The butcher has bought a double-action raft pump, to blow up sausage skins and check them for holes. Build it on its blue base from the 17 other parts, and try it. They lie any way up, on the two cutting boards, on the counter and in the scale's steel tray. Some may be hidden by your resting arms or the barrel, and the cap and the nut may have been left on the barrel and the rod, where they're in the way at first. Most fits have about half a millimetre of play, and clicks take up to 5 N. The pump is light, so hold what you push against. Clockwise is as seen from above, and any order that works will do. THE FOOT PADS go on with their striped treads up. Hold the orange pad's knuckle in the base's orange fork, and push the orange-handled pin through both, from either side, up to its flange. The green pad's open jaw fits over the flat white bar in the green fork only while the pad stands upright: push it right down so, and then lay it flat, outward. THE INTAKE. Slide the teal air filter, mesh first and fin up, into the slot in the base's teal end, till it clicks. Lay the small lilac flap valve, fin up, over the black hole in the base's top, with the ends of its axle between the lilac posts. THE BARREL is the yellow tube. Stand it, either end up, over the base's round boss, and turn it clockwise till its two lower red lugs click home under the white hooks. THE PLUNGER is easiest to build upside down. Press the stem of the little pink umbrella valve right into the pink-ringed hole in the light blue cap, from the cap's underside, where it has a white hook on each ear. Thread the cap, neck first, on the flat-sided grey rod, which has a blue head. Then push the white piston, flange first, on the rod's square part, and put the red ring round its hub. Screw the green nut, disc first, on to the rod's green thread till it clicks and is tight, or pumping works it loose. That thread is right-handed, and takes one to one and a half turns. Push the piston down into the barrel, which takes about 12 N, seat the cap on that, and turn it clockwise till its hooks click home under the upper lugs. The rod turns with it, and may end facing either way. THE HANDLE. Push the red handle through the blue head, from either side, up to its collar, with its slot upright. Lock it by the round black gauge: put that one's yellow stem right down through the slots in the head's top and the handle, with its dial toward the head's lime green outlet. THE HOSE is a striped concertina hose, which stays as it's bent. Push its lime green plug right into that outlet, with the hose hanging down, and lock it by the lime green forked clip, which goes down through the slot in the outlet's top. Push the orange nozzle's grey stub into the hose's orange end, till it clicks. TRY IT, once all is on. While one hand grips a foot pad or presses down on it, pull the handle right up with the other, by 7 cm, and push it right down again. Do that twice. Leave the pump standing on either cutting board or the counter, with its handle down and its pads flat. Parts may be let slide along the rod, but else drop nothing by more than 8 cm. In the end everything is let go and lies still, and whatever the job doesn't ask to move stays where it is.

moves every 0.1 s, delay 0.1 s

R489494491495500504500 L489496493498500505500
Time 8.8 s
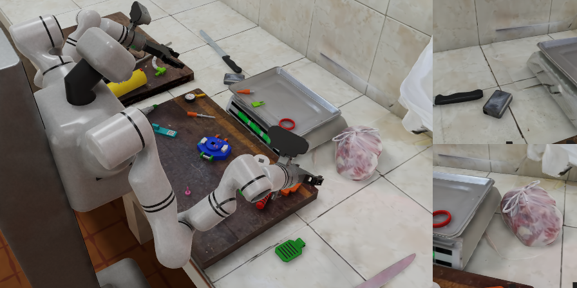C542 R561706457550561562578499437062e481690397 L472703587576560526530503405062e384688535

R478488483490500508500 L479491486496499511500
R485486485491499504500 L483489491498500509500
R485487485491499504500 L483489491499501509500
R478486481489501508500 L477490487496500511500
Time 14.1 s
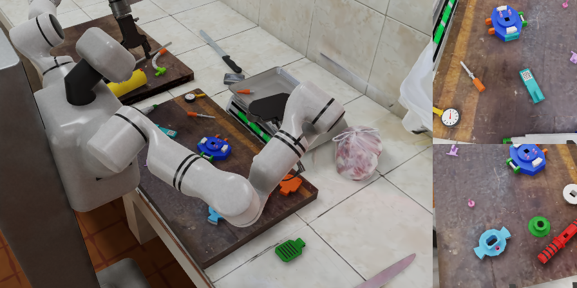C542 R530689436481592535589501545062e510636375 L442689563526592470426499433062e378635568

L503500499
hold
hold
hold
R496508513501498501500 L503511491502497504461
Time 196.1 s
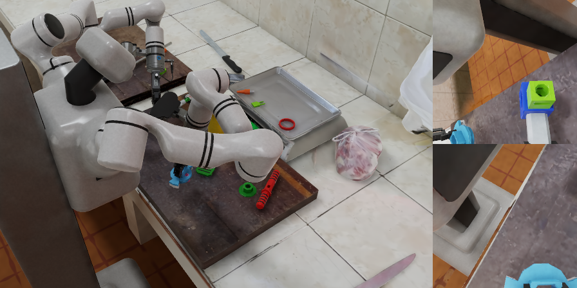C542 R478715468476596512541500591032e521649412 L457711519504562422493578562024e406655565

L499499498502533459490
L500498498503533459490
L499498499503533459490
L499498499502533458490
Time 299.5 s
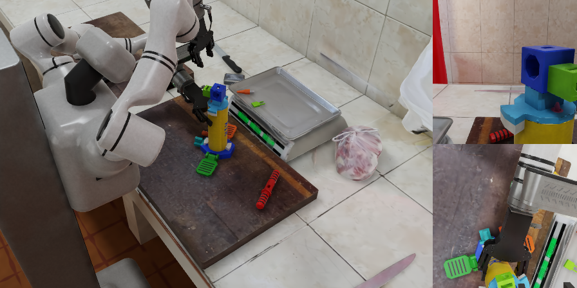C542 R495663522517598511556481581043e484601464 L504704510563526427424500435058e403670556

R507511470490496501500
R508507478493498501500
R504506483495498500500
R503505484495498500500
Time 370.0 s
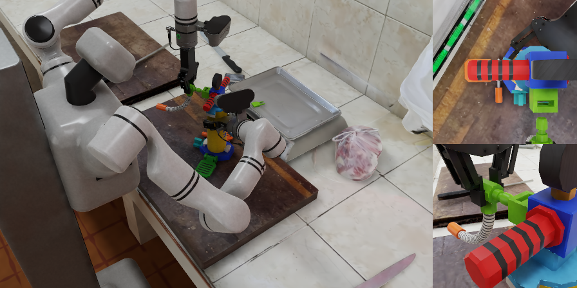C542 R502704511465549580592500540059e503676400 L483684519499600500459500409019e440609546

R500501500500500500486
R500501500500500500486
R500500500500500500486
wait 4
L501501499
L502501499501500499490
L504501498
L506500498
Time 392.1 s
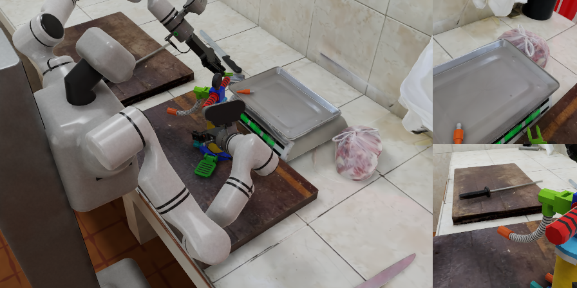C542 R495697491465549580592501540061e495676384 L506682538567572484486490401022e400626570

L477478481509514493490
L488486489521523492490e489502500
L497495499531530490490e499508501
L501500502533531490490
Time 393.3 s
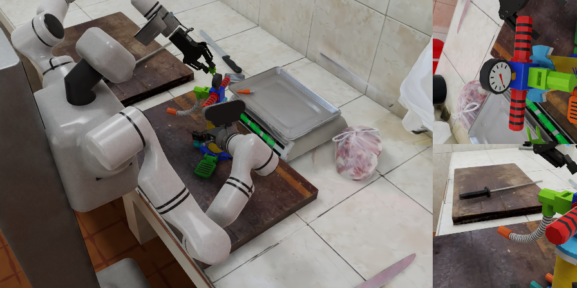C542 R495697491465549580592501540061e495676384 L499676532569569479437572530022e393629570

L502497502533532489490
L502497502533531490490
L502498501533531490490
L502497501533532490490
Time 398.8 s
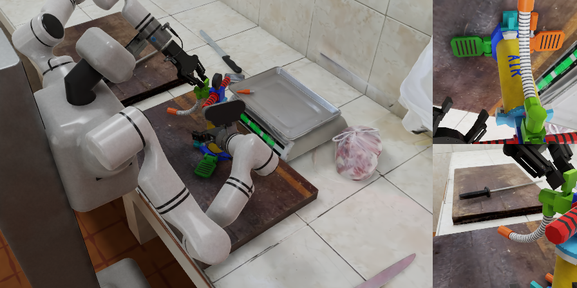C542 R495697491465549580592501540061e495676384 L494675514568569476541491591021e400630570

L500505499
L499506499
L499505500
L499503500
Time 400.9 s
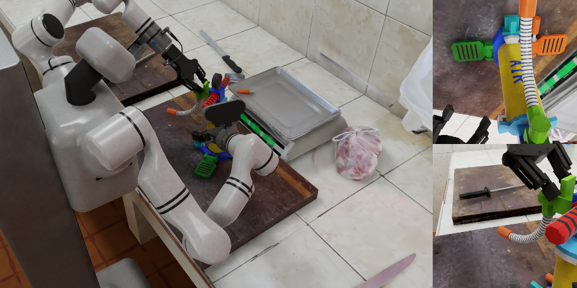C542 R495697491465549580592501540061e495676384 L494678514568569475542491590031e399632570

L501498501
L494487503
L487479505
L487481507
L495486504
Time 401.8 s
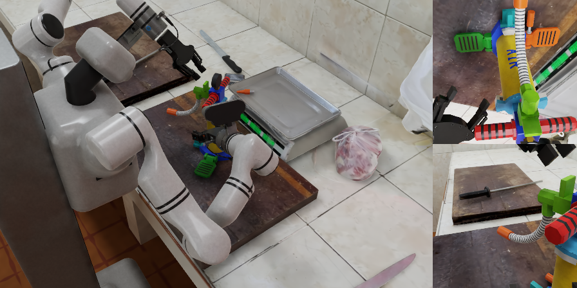C542 R495697491465549580592501540061e495676384 L492668515568569475541491591031e397624570

L504492499
L503493499
L504493499
L504494498
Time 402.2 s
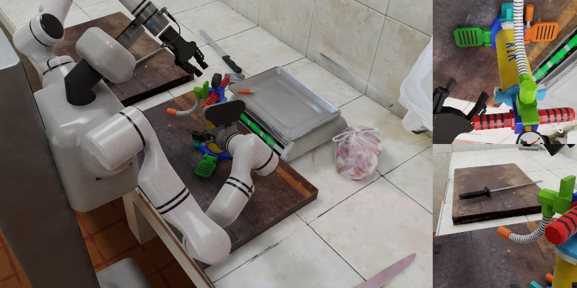C542 R495697491465549580592501540061e495676384 L494665514568569475541491591031e399622569

L502495499
L500498499
hold
hold
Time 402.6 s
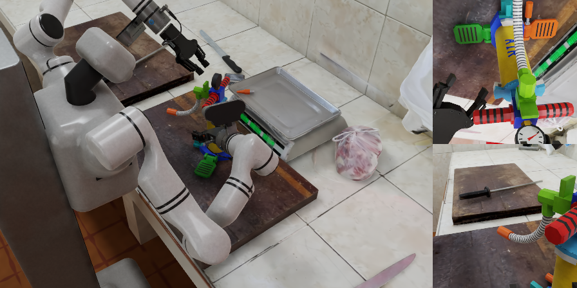C542 R495697491465549580592501540061e495676384 L494663514568569475541491591031e400621569

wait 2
L507507511500498502500
L515515522499495504500
L514515521499495504500
L515512520499495504500
L518513524499494505500
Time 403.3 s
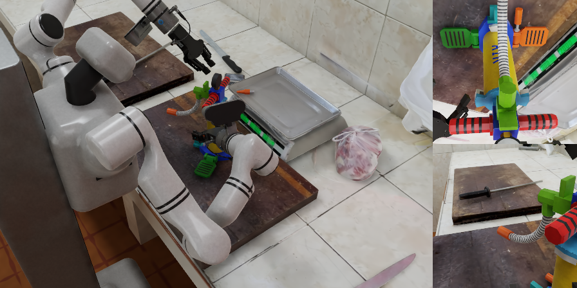C542 R495697491465549580592501540061e495676384 L499668521566572479537494593031e403623569

L520513527499494505500
L513509516499496504500
L513507518499495504500
L517509523499494504500
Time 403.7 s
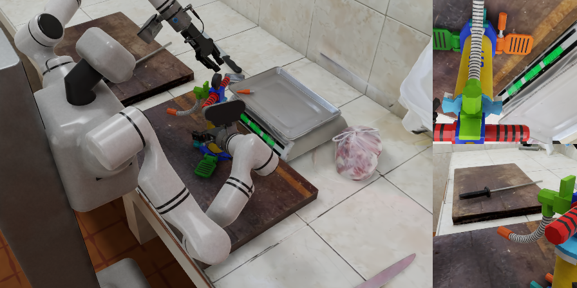C542 R495697491465549580592501540061e495676384 L506672531563576483530497595031e408624568

L520510529499493505500
L513507517499496504500
L513508516499496503500
L516513522500495504500
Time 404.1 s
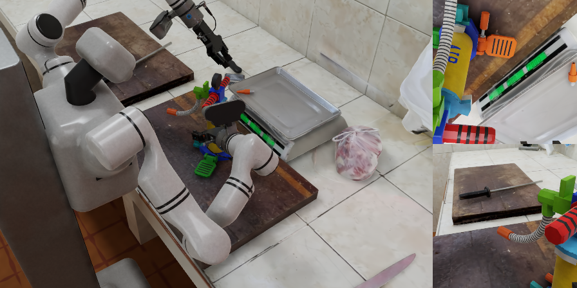C542 R495697491465549580592501540061e495676384 L512675540560579487522499597031e415625567

L519515528500493505500e524508492
L513509516499495503500e518507494
L512515512499496503500
L514522517500496503500
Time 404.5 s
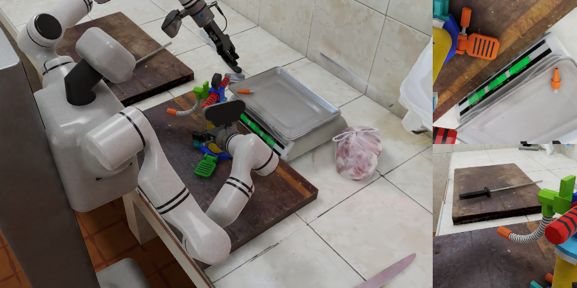C542 R495697491465549580592501540061e495676384 L518680549556582492515500599031e421627564

L515526522500494504500
L510517512500496503500
L509519509500497502500
L510525510500497502500
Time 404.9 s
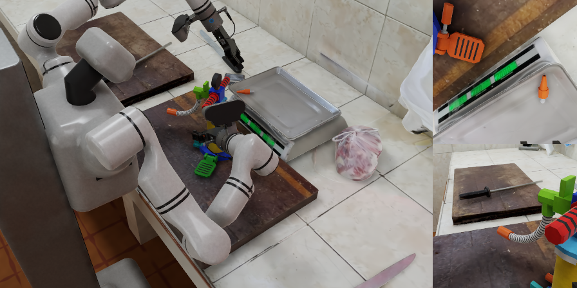C542 R495697491465549580592501540061e495676384 L523688556553585495508500600031e427630562

L508529512500497502500
L508523508500498501500
L504513504
L503512504500498501500
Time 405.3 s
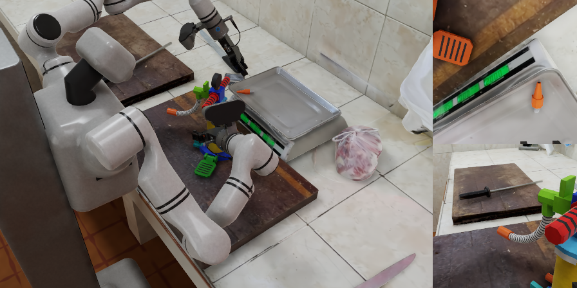C542 R495697491465549580592501540061e495676384 L526697560552586497505500600031e430633559

L504512504
L503513505500499501500
L503511504
L503509503500499501500
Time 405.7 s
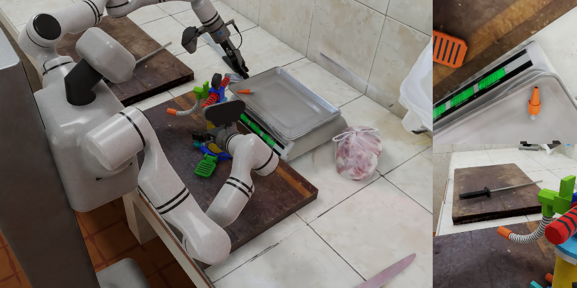C542 R495697491465549580592501540061e495676384 L527701562551586498503500600031e432635558

L503508502
L502507502
L502507502500499501500
L502507502
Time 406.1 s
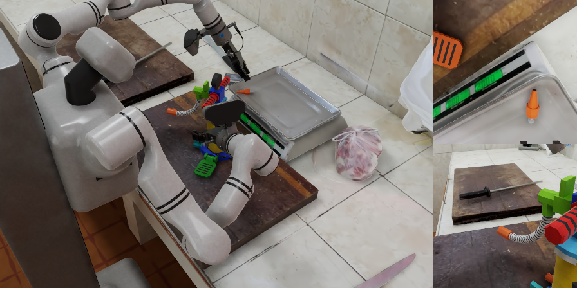C542 R495697491465549580592501540061e495676384 L528703564550586499502501600031e433636557

L501505500
L500503500
hold
hold
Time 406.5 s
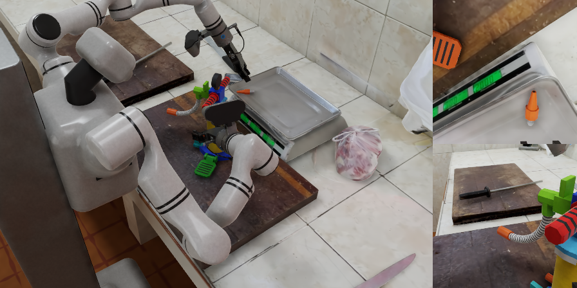C542 R495697491465549580592501540061e495676384 L528704564550587499501501600031e434637557

L495513500
L492523500
L489526500
L494515499
L500512499
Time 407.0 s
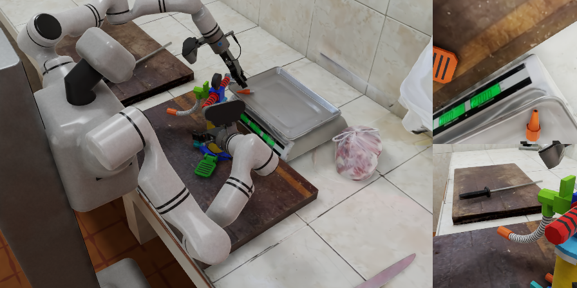C542 R495697491465549580592501540061e495676384 L526711564550587499501500600031e432640558

L504512499
L503514499
L502511499
L501508500
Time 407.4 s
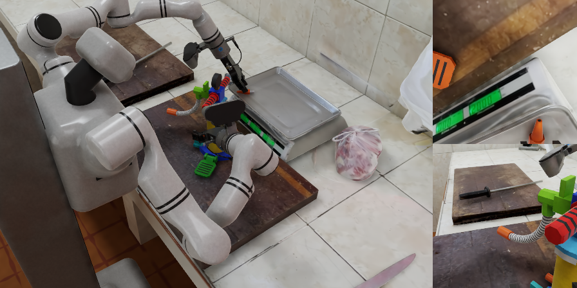C542 R495697491465549580592501540061e495676384 L527716564550586499501501600031e432643557

L502507500
L503507500
L503507499
L504507499
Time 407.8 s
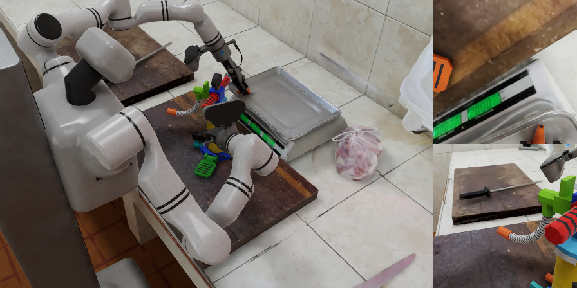C542 R495697491465549580592501540061e495676384 L528718564550587499501501600031e433644556

L503505499
L501502499500500500476
L500501499500500500476
L500500500500500500485
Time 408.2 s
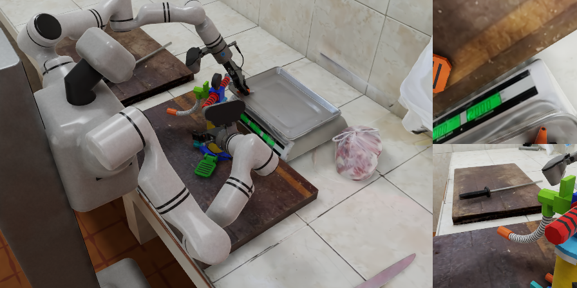C542 R495697491465549580592501540061e495676384 L528720564550587499501501600019e434644555

L500500500501500500491
L500500500501500500491
L500500500500500500491
hold
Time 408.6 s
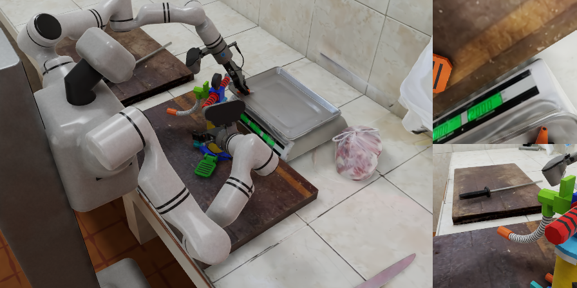C542 R495697491465549580592501540061e495676384 L529720564550587499501500600016e434644555

hold
hold
hold
R488491490499495497470 L497485498499501500490
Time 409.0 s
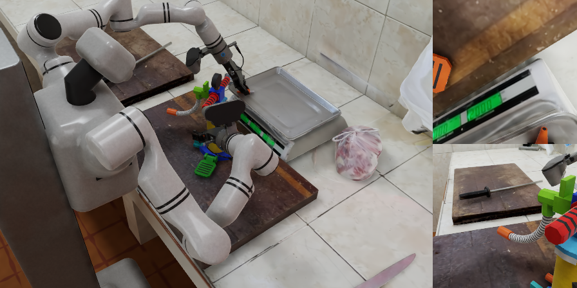C542 R495697491465549580592501540061e495676383 L529720564550587499501500600016e434644555

R476482480497490494470 L494469497
R473479478496489493481 L486468492497503500490
R476480480496489494500 L478476488495505501490
R476481480496489494500 L471483488494505502490
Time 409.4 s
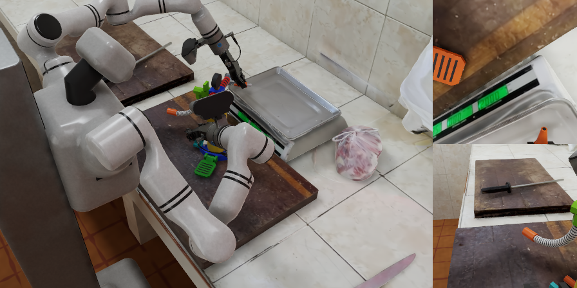C542 R486690484459554574586497550032e498671381 L524710561549587495504504600016e431640558

R486489488498493496500 L483489494496503501490
R487490494496493498500 L482491492496503501490
R483486496493491499500 L474489486494505501490
R480482496493489498500 L469487485493505501490
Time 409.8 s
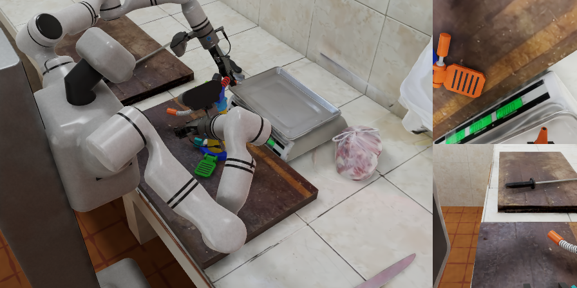C542 R478685480453560565580498560032e505664383 L515706557547587486510511599016e424639563

R483485500492490499500 L469488487493505501490
R485487505491490501500 L469487485493506501490
R487487508491490501500 L469488486493505501490
R488487510491491502500 L469488486493505501490e479505505
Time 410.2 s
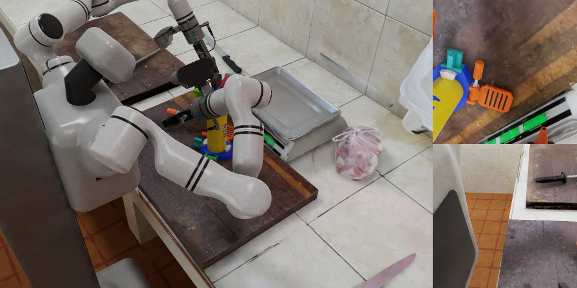C542 R472680480445565552572505569032e515655392 L504701551544586475516520597016e416638566

R488488512491492502500 L468488485493505501490e479506504
R489488513491492503500 L469489484493505501490
R488488513491492504500 L469488485493506500490
R487488514490492504500 L468487485493506500490
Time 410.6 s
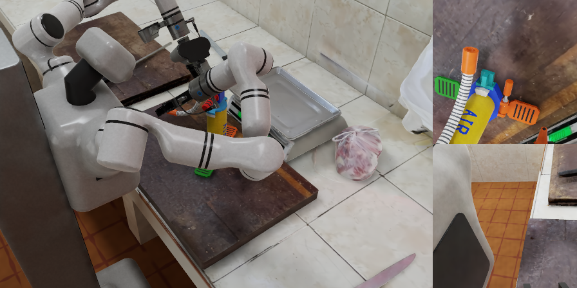C542 R467675485436569534562520576032e521645411 L491695545540583462524531592016e407640568

R487489513491492504500 L468488485493505501490
R488490515491492503500 L469488485493505500490
R489491517490491502500 L469488485492505500490
R488491518491491502500 L469489485492505500490
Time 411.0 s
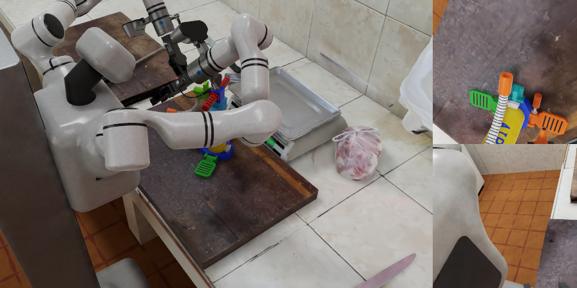C542 R463671491430569517553533578032e520638429 L478690538537579450531540586016e398640569

R493499522493491497500 L469488485493505500490
R499507526496491491500 L468487485493505499490
R500508525497493490500 L472489487493504499490e484509497
R505513523500495487500 L475491488494504500490e487510497
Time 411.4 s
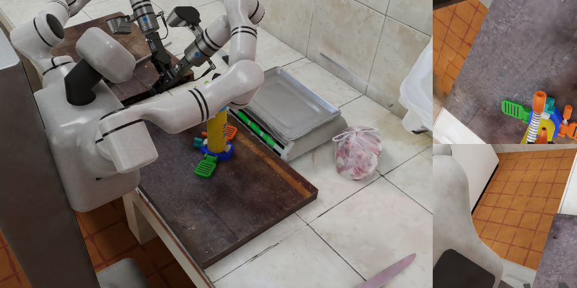C542 R462671499432573504546537581032e514631447 L467686533534573441537547580016e391641569

R511520524502495484500 L475491485493504500490
R507513516502497490500 L485494490496503499490
R507513515502497489500 L494499497
R512519519503496484500
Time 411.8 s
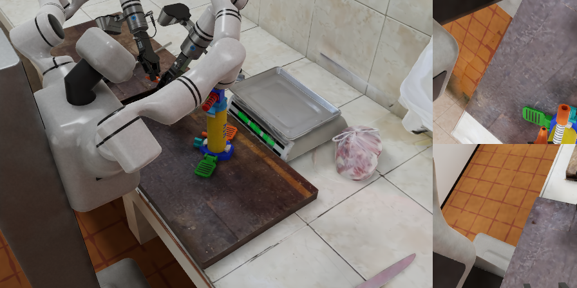C542 R465677507446584501546529584032e506624457 L458683529531569434540553574016e386644568

R507513514502498489500
R506511513502497491500
R510514515503497489500
R508514515502497489500
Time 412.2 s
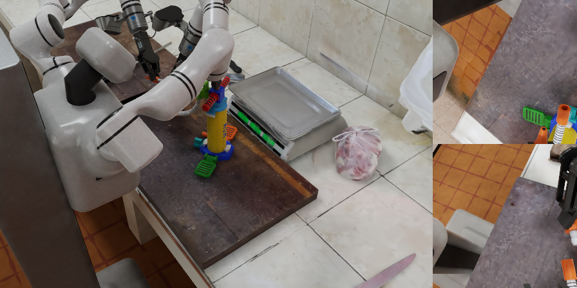C542 R470684514463593502546517587032e500622461 L458683529531569434540553574016e386644568

R504508508501498493500
R503506507501499495500
R505507507501498494500
R504507507501498494500
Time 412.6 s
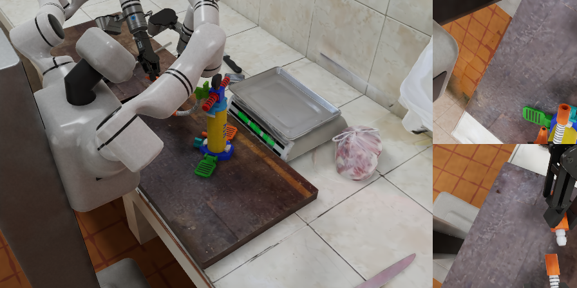C542 R472687518472596503545510589032e497621464 L458682529531569434541553574016e386644568

R503506506501499496500
R503505505501499496500
R503505505500499496500
R502504505500499496500
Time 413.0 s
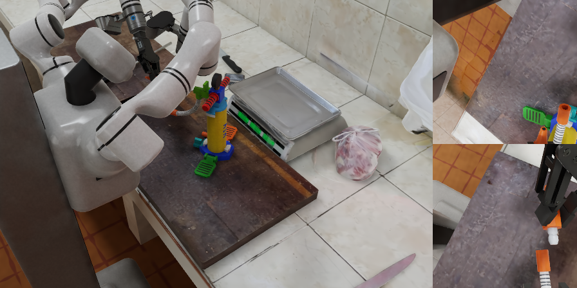C542 R474690520479598504544506589032e495621465 L458682529531569434541553574016e386644568

R503505505501499496500
R502503503
hold
hold
